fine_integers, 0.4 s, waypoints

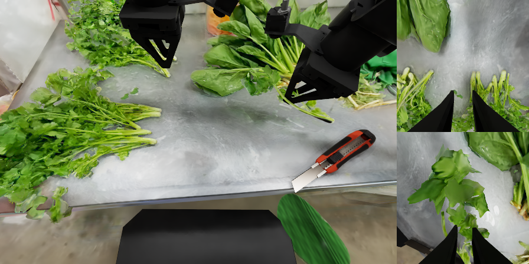R 433 -138 83, 11 20 -97, 88 -47 0, 18. L 480 81 124, 2 0 -100, -100 6 -2, 24. Base. Camera 220 24 318, 50 1 -86, 1 -100 0
43299,-13793,8292,-25812,-15433,-3028,1764,48050,8125,12380,-21463,22714,-235,2370,0,0,0

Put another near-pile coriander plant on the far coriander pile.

47645,-14990,13468,-25482,-14553,-4768,1607,39462,11236,6118,-21393,22830,19,2364,0,0,2
